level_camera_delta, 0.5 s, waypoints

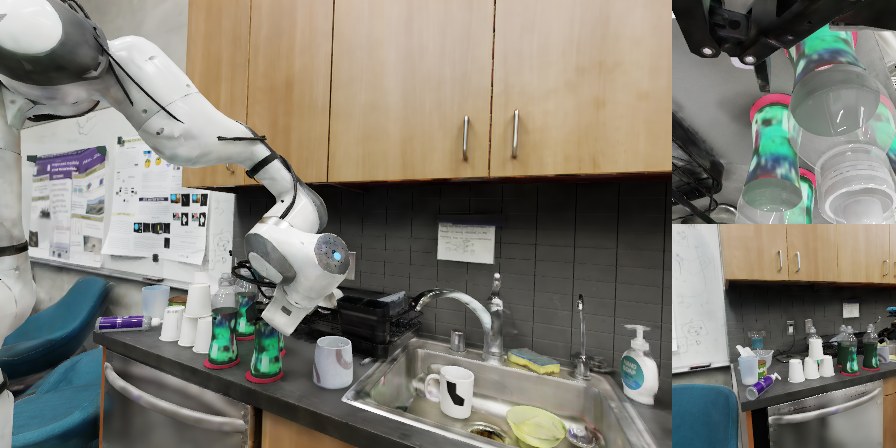R -141 229 774, -41 54 74, -87 1 -49, 88. Camera 499, 0 0 100, 100 -4 0

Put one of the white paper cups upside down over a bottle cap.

R495419501492493494494
